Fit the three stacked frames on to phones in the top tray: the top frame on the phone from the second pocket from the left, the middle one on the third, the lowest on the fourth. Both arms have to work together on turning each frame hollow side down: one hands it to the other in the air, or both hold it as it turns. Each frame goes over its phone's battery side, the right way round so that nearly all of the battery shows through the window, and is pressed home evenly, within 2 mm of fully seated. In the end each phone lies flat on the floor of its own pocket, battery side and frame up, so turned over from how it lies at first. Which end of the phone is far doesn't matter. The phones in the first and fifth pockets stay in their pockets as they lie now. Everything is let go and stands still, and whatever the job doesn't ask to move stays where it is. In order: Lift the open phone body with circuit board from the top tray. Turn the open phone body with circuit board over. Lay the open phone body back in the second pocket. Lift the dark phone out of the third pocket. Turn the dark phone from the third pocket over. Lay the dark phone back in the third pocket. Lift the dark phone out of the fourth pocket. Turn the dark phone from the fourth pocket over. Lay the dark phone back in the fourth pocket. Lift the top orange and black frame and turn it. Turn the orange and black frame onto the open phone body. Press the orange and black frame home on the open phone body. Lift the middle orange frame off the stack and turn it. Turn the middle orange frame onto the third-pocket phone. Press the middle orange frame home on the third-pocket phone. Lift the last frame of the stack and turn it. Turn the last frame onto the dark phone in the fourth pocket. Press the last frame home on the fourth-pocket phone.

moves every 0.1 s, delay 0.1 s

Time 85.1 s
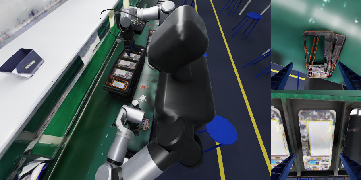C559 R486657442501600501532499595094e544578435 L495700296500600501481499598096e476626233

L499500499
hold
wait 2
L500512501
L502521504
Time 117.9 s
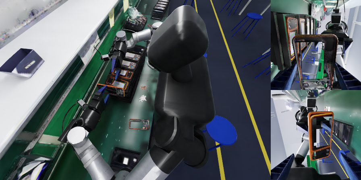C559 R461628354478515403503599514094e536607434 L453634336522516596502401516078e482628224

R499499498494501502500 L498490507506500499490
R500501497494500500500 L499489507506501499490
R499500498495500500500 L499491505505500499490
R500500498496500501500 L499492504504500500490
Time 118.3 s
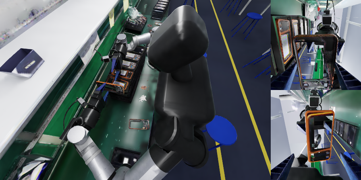C559 R461627353478507403501600507094e536613432 L453631338522508597501400508078e482631227

R500500498497500501500e501514495 L499494504504500500490
R500500498497500500500e501515495 L499494504504500500490
R500500499496500500500 L499494503503500499490
R500501499497500500500 L499494503503500499490
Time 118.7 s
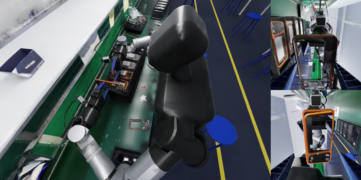C559 R461627352478502403500600502094e537617431 L453628340522503597500400503078e482632229

L499496502
L500497500
L500498500
hold
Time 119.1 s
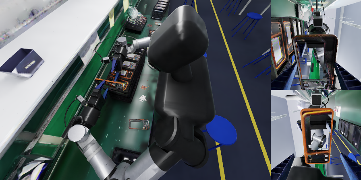C559 R461627352478500403500600500094e536618430 L452627341522501598500400501078e482633230

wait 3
R497500489
R495500481499500500500
R496500478
R497501483
R498500486
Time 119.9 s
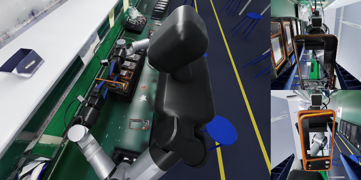C559 R459627346477499403500600499094e535620429 L452627341522501598500400501078e482633230

R499500491e496507495
R499500492e496507495
R499499493
R499500493
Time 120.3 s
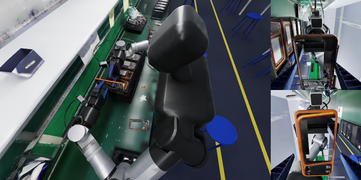C559 R458627342477499403500600499094e533622427 L452627341522501598500400501078e482633230

R499500494
R499500493
R499500493
R500500494
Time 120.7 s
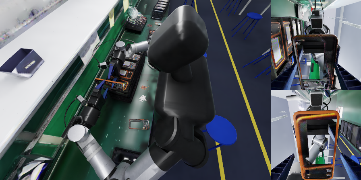C559 R458627340477499403500600499094e533623427 L452627341522501598500400501078e482633230

R500501496500499500460
R500501498500499500460
R500501499500499500460
R501500499500500500460
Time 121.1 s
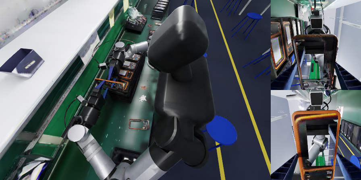C559 R457627339478499402500600499078e532623426 L452627341522501598500400501078e482633230

R501500499500500500460
R501500499500500500460
hold
hold
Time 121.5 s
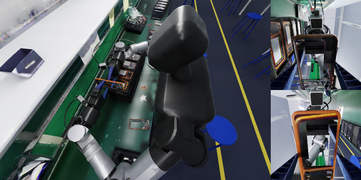C559 R457627339478499403500600499078e532623426 L452627341522501598500400501078e482633230

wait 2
L500500500500500500520
L500500500500500500520
L500500500500500500517
hold
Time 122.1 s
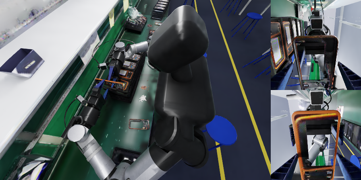C559 R458627339478498402500600499078e532623426 L452627341522501598500400501095e482633230

hold
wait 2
R502504512506500499490 L497500485
R505508524512500497490 L493500470
R505506526513500497490 L490502468
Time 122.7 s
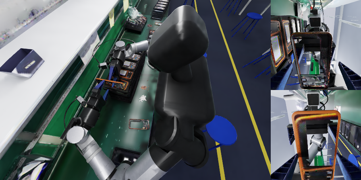C559 R458629342478504403502600504078e533621428 L452627337523500597500400500096e483633228

R507506526514500497490 L492507469498499500500
R508508530516501496490 L494511467496500501500
R505505524511501497490 L495510475496499501500
R506505523511500497490 L498513485491499501500
